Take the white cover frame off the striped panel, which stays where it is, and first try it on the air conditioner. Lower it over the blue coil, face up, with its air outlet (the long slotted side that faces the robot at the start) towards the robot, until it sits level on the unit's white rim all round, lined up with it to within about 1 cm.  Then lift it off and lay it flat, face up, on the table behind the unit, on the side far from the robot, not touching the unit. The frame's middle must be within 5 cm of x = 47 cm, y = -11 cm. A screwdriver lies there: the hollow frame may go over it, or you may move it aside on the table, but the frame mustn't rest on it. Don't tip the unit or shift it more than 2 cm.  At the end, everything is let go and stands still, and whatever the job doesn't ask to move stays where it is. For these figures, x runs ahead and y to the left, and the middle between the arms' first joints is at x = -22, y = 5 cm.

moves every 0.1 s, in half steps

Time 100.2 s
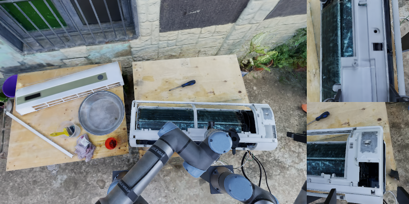C575 R658686266476592531597523504087 L578721265521597515498516401067

L517496497
L510494502
L506494503
L504494503
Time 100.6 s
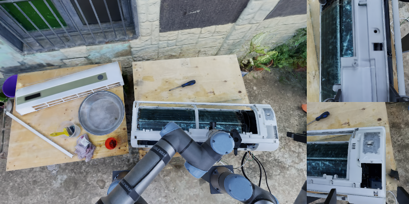C575 R658686266476592531597523504087 L579721265521597515498516401067

L502496502
hold
hold
hold
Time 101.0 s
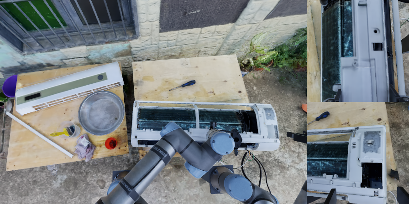C575 R658686266476592531597523504087 L579721265521596516498516401067

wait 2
L498508498
L498516498
L500538498
L500558498
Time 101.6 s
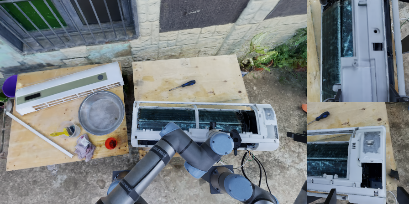C575 R658686266476592531597523504087 L579722265522596516498517401067

L500578500
L500592500
L500600500
L500604500
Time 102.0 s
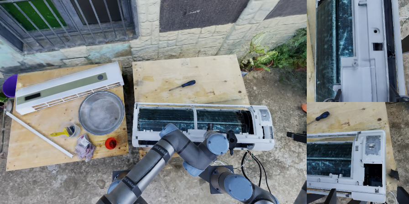C575 R658686266476592531597523504087 L579732265522596516498517401067

L500600500
L500594498
L500580498
L500570498
